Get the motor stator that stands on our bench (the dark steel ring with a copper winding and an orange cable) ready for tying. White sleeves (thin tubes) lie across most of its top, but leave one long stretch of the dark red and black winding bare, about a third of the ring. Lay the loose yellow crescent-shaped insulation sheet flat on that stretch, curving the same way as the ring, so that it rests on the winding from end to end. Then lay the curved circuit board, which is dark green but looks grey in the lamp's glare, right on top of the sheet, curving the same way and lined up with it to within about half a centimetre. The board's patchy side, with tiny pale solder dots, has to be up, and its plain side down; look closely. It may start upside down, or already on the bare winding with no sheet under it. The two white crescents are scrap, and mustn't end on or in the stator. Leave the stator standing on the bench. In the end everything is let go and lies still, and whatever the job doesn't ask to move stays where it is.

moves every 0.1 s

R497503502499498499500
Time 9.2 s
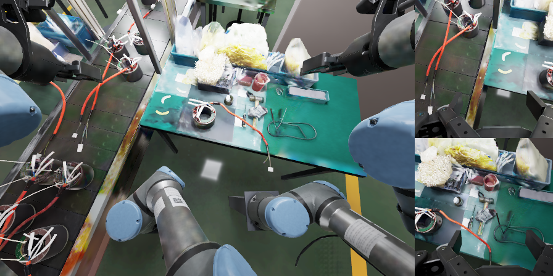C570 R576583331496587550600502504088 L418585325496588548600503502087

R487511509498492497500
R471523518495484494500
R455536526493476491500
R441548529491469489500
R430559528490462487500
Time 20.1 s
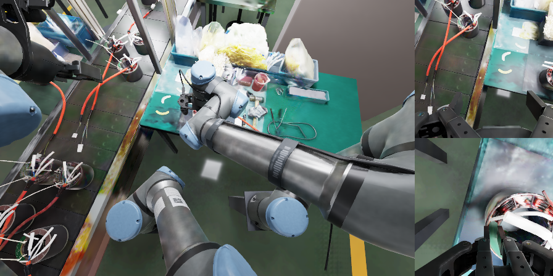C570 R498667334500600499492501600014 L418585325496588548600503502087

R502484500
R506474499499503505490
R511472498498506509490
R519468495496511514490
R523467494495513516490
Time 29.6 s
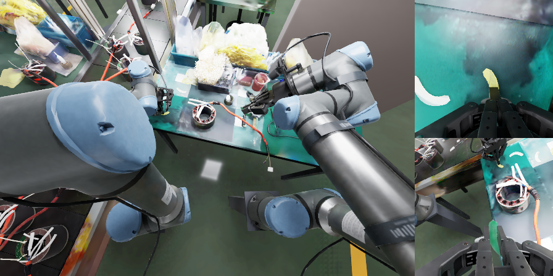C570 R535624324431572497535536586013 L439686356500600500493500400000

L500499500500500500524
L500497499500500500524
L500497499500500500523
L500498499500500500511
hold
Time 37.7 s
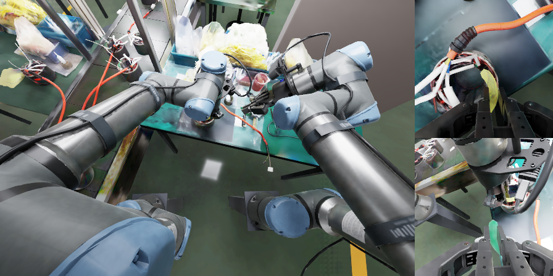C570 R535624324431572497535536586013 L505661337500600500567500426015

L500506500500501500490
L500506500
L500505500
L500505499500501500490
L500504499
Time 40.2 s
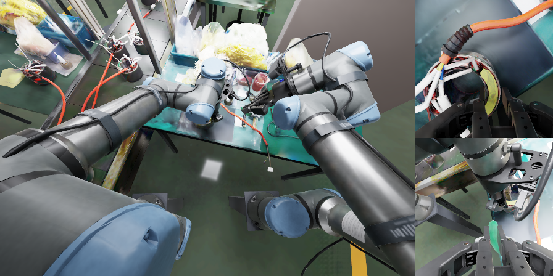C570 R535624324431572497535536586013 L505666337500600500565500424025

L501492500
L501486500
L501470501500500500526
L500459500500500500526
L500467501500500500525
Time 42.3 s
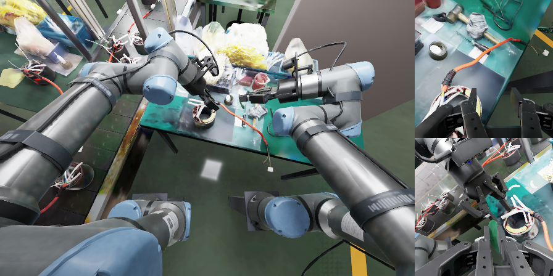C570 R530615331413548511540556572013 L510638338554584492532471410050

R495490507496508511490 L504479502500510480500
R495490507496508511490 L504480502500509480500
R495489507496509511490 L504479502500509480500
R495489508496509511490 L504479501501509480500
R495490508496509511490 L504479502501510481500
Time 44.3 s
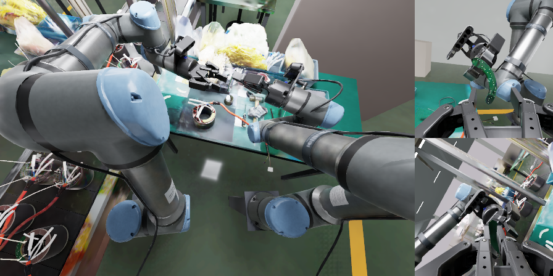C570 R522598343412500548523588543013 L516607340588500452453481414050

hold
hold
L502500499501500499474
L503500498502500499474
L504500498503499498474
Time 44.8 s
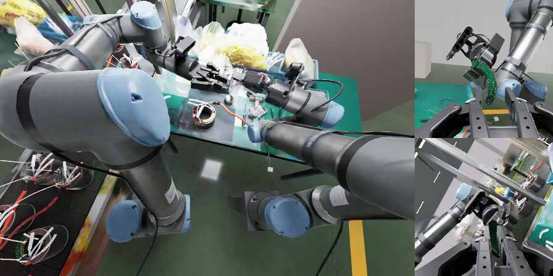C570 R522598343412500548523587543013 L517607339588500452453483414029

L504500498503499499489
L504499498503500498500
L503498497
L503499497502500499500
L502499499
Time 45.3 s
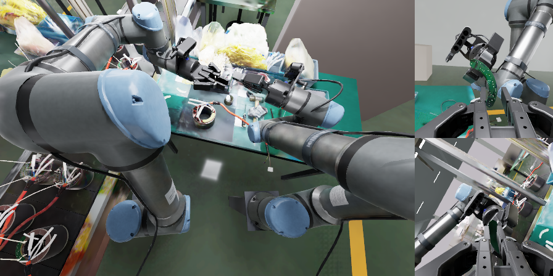C570 R522598343412500548523587543013 L518607339588500452453487413024

L502499499
L502499498
L503499498
L503499498
L503499498
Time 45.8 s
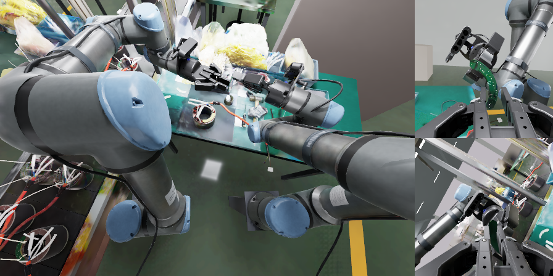C570 R522598343412500548523587543013 L519607338588500452453487413024

L502499498
L503499498
L503499498
L503499498
L501499498501500500476
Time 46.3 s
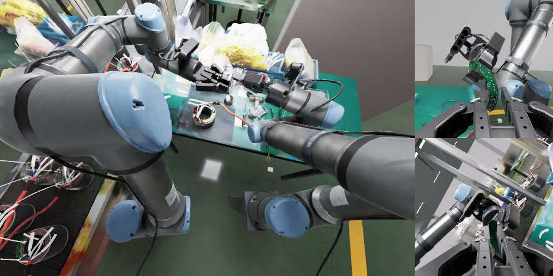C570 R522598343412500548523587543013 L520606337588500452453487413023

L501500499501500500476
L500500499501500500476
L500500499500500500487
L500499499500500500487
L500499499500500500487
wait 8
R500500500500500500520
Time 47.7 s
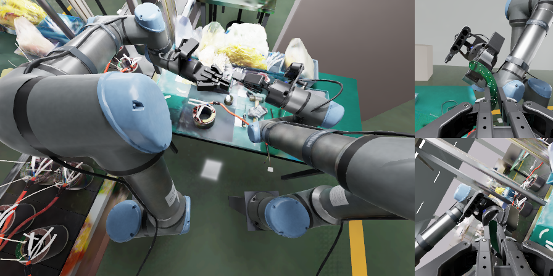C570 R522598343412500548523587543013 L520606337588500452453487413013

R500500500500500500520
R500499500500500500520
R500499500500500500510
R501497499 L498497501
R501495499 L496495502
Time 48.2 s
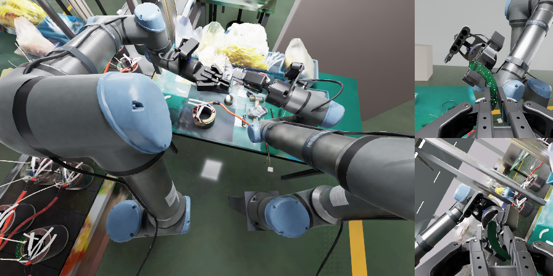C570 R522598343412500548523588543033 L520606337588500452453487413013

R503491498 L493492504
R503489498 L490490506
R505487497 L488488507501498505490
R505487497 L488487508502496511490
R505486497 L488487508503493517490
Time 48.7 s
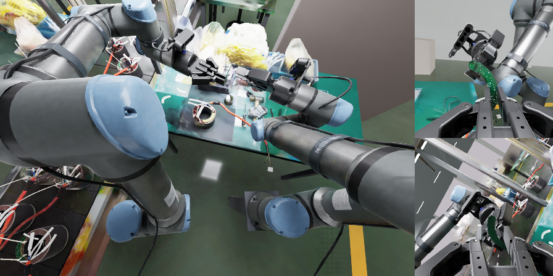C570 R524593342412500548523588543033 L516601340589508455456485411013

R505485497 L488487508503492520490
R505485497 L487488508503492521490
R505485497 L487487508502492522490
R505485497 L486488508502492522490
R505485497 L486487507503492522490
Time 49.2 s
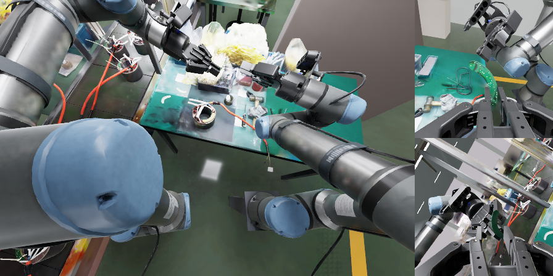C570 R526587341412500548523588543033 L510596343586540467474477406013

R505485497 L486488507503492521490
R505486496 L487488507503492521490
R503491497 L492492505502495514490
R502496498 L497495503501498506490
R500499500
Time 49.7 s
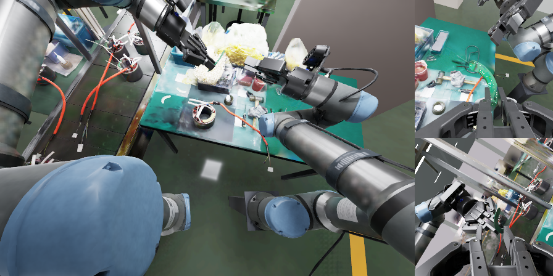C570 R528583340412500548523588543033 L506592345577558475487476404013

hold
hold
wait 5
L500504499500500501490
L501513497499501504490
L501528493497502509490
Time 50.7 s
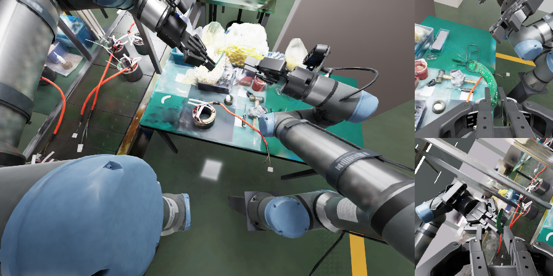C570 R528582340412500548523587543033 L506594345575560474487475404013

L503542489496502514490
L502555487495502518490
L502563485496501521490
L500568485497500524490
L498572486499497526490
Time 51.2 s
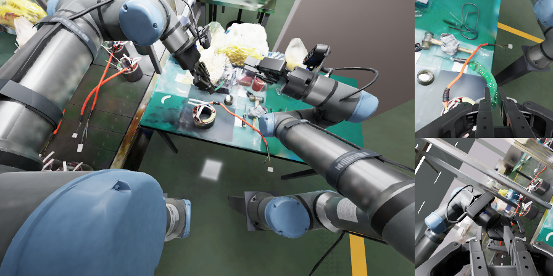C570 R528582340412500548523587543033 L507617340557576469493467406013

L496571488502495528490
L495569490504493528490
L495564492506492527490
L494557494508491524490
L493550495510490522490
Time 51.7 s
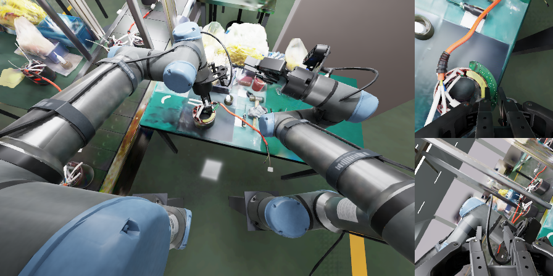C570 R528582340412500548523587543033 L504649336520596482518478404013

L493542496511489519490
L495534496511489516490
L496526497510491512490
L497518497508493508490
L497511498505496505490
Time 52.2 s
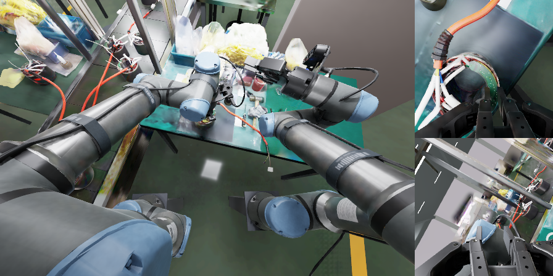C570 R528582340412500548523587543033 L502662335501600499534498406012

L499505498502498502490
hold
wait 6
L500501500
L500502500
L500503500
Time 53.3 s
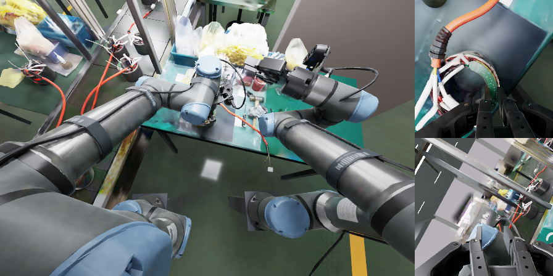C570 R528582340412500548523587543033 L502663335500600500535500406012

L500503500
L500503500
L500503500
L500503499
L500503500
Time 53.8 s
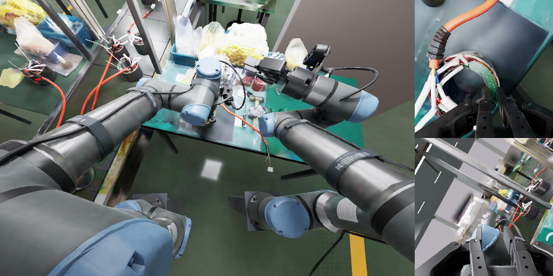C570 R528582340412500548523587543033 L502664335500600500535500406012

L500503500
L500503500
L500503500
L500503500
L500503500
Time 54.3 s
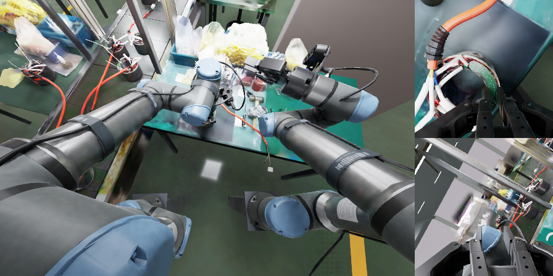C570 R528582340412500548523587543033 L502665335500600500535500406012

hold
hold
hold
hold
L500500500500500500514
L500500500500500500511
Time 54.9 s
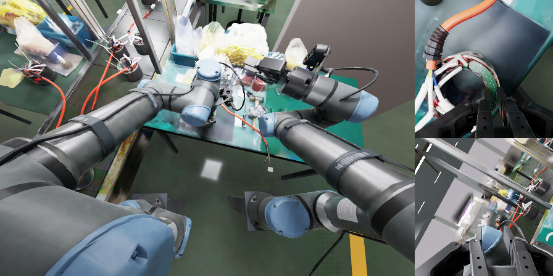C570 R528582340412500548523587543033 L502665335500600500535500406012

L500499500500500500511
L500499500500500500505
L500493500
L500486500
L498468502501500500540
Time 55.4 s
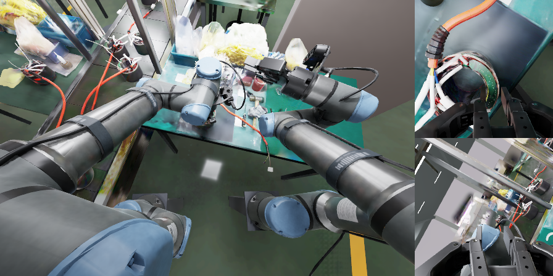C570 R528582340412500548523587543033 L502663335500600499535499406024

L495456502501500500540
L491448504501500500540
L488450504500500500533
L491467504500500500521
L496484502500500500509
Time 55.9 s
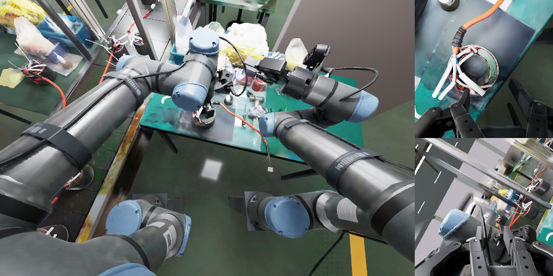C570 R528582340412500548523587543033 L499644336500600499535500406069

hold
hold
hold
hold
hold
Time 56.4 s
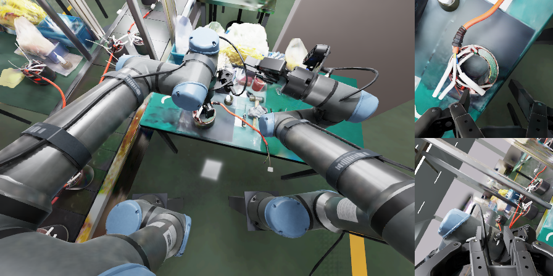C570 R528582340412500548523587543033 L499644336500600499535500406069

hold
hold
hold
hold
hold
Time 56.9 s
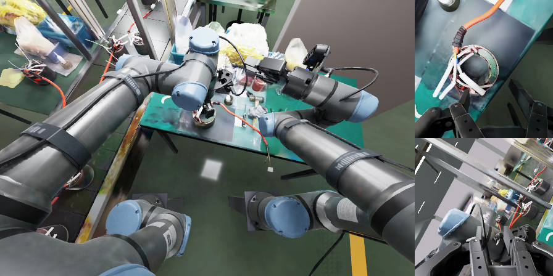C570 R528582340412500548523587543033 L499644336500600500535500406069

hold
hold
hold
hold
hold
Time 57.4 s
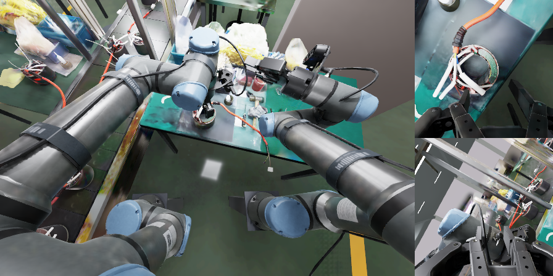C570 R528582340412500548523587543033 L499644336500600500535500406069

done
